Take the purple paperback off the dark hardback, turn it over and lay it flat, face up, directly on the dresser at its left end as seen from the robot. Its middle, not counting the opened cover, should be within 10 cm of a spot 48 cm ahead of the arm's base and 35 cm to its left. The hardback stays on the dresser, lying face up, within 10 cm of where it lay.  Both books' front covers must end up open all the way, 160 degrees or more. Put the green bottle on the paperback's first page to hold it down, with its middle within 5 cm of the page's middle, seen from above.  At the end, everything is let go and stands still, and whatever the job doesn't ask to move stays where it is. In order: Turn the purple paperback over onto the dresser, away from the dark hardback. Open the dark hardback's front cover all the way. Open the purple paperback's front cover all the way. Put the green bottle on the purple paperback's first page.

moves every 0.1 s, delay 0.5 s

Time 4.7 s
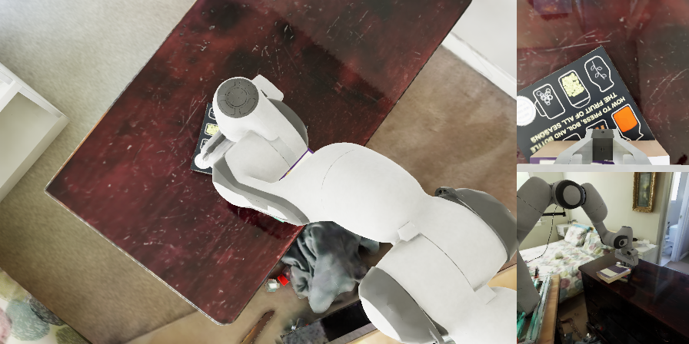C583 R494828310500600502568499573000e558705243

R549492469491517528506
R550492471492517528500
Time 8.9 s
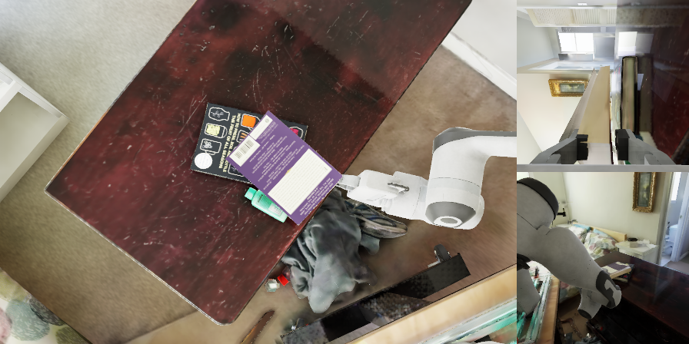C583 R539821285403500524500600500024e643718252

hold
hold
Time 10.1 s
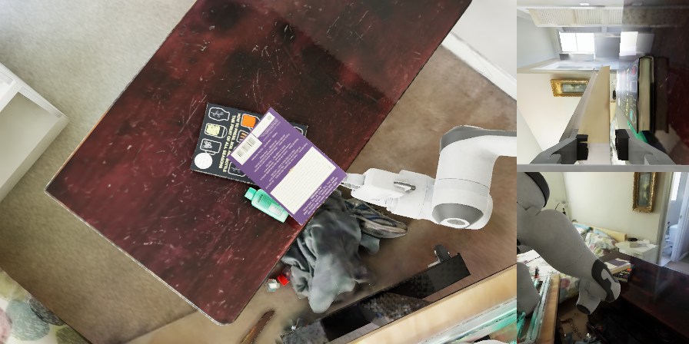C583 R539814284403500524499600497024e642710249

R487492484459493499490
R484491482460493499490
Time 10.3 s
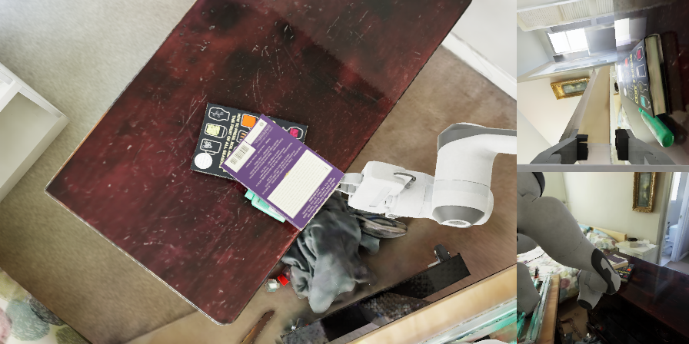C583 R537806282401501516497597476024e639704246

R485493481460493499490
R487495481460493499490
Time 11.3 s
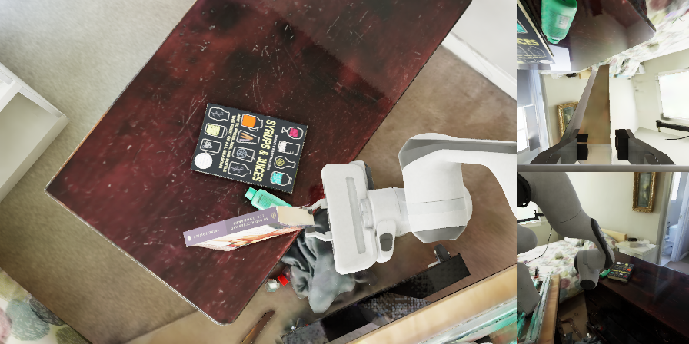C583 R521795261401501487512479403024e625691243

R488523474461499494490
R485536467462499494490
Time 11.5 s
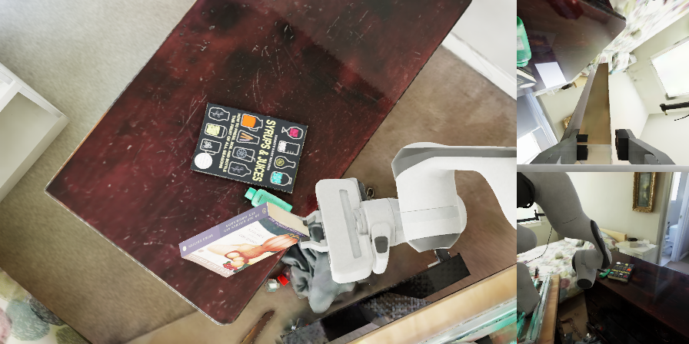C583 R519796256401501486512450414024e624692244

R486544470470500495490
R490543483477500497490
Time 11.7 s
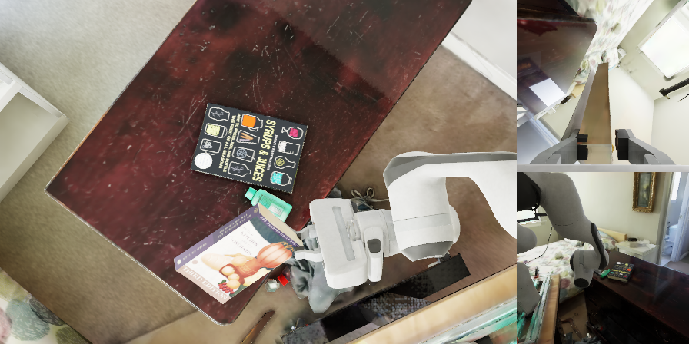C583 R517798250401500485510426434025e622693246

R496537496489500498490
R498533497
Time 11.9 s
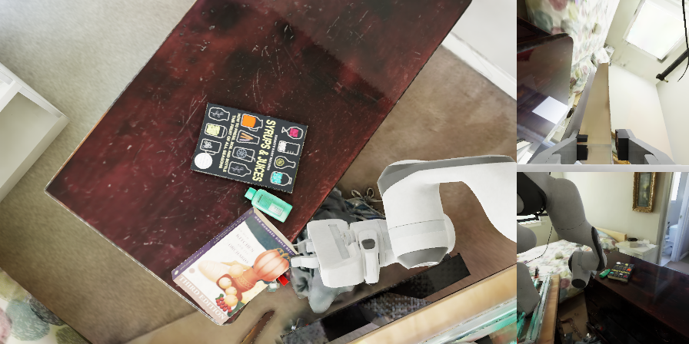C583 R516800247401500484508412453025e622695248

R499532498
R500533499
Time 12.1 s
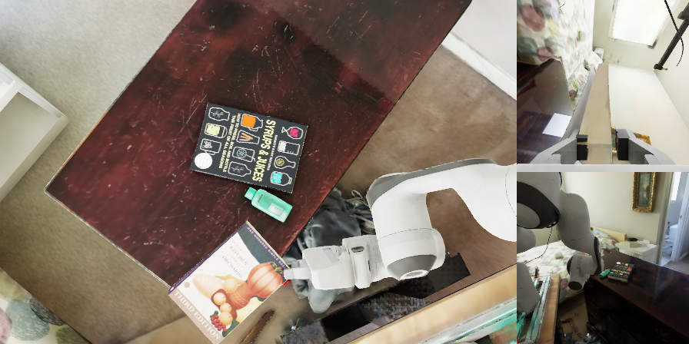C583 R512809237401500483503401485025e620705256

R500527500
R500520500
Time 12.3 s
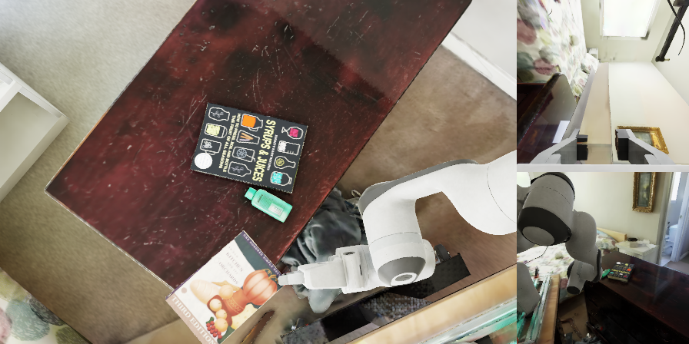C583 R511816235401499485501400498025e619713261

R500512500
R500510500
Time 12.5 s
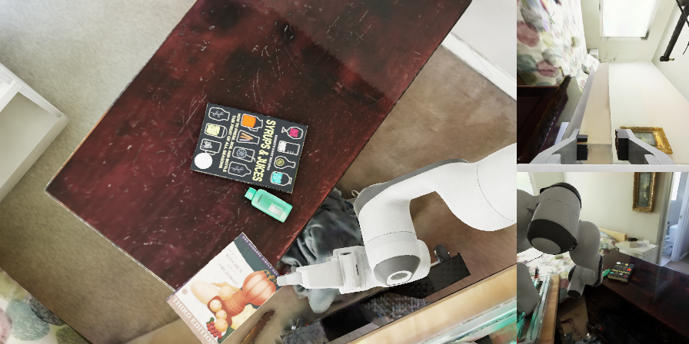C583 R510824234401499484501400499024e617722264

R500506499500500500520
R500503499500500500520
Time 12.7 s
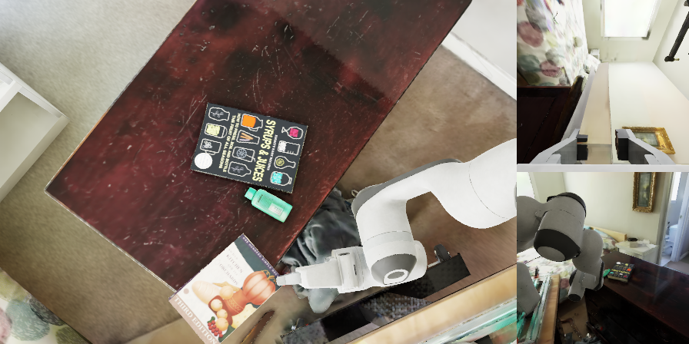C583 R510829234401500484501400499024e616726266

R501501499500500500519
R501503499
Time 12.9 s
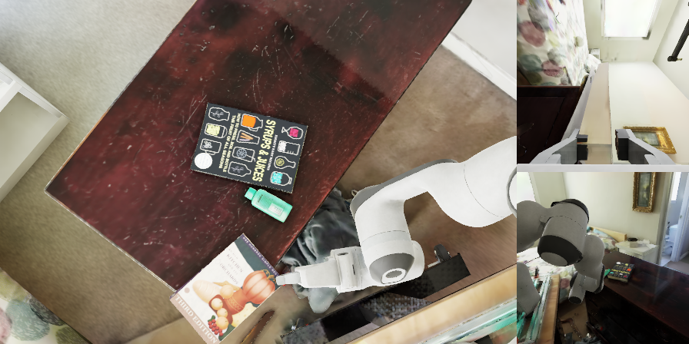C583 R510834234401499484501400499024e615731267

R502503499
R502503499
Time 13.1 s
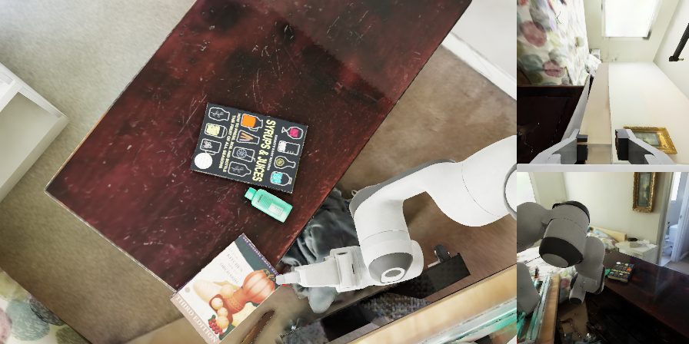C583 R510835234401499484501400499024e614732267

R501502499
hold
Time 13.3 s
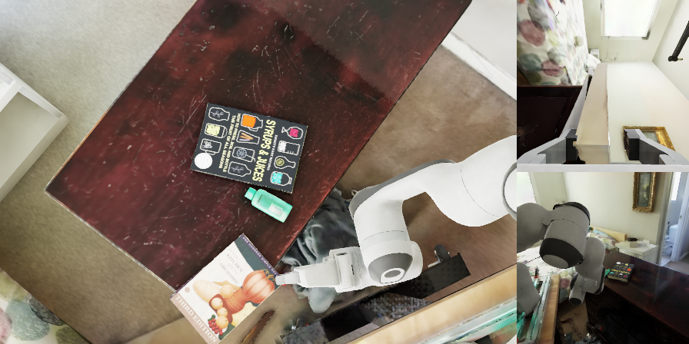C583 R510835234401498484502400500043e614732267

hold
hold
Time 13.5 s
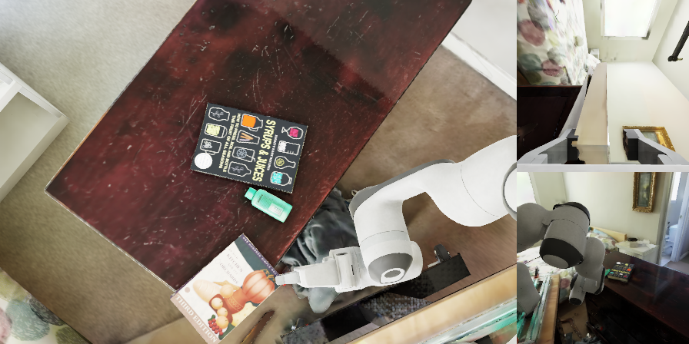C583 R510835234401498484502400500040e614732267

hold
hold
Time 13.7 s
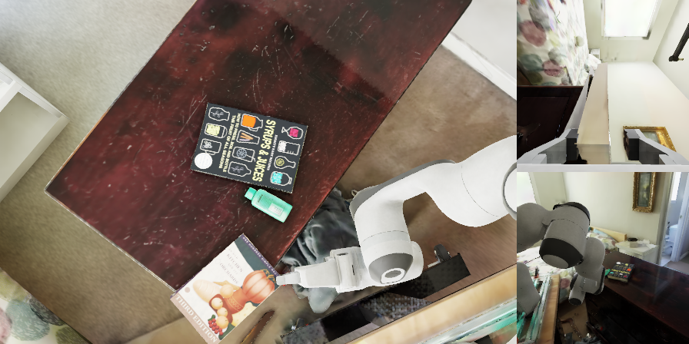C583 R510836234401499484501400499041e614732267

hold
R510500509
R520499518
R521486518508498496500
R515473509517495491500
R503458500531489484460
R496451502540487480460
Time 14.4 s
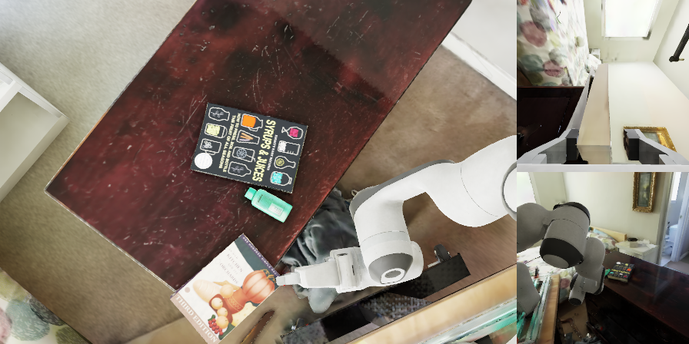C583 R511836234401499484501400499041e615732267

R489459509542483479474
R486469513540480480500
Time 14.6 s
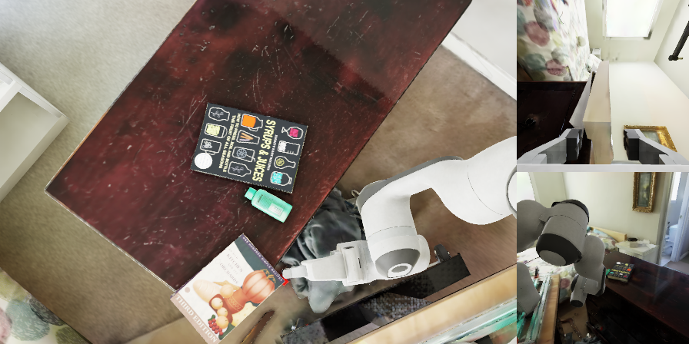C583 R515836239401501484500400497041e615728266

R482483523538477482500
R482490525537476482500
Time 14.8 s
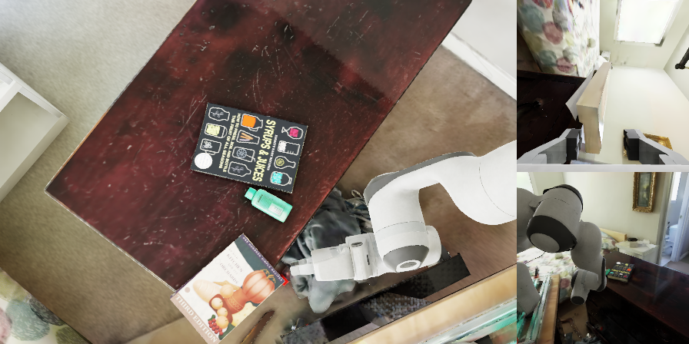C583 R518832240402507482495401486041e616720264

R480499527536473482500
R477503530535472482500
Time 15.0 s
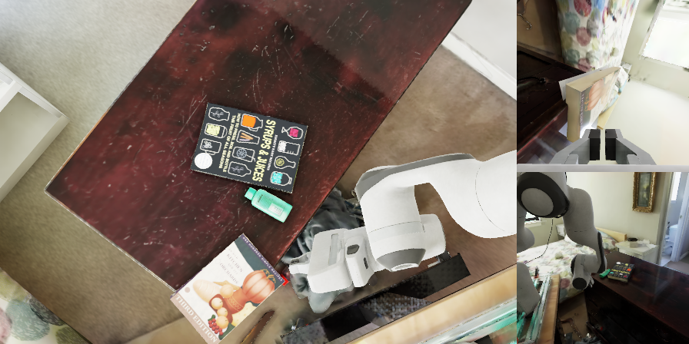C583 R517822242406527477485411456004e609699254

R479510530530472482500
R487511520517482488500
